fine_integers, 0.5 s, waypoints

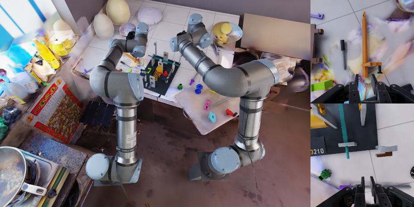R 715 -231 153, 1 -1 -100, 84 -55 1, 15. L 811 140 107, 23 23 -95, 70 -71 0, 30. Camera -122 18 1068, 47 0 -89, -4 -100 -2
71530,-23099,15307,27527,14929,79,1535,81082,13978,10701,-27594,-11364,-4625,2994

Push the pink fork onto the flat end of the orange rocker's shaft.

71533,-23119,15305,27528,14925,79,1595,78994,11918,8322,-26690,-11172,-6847,2937
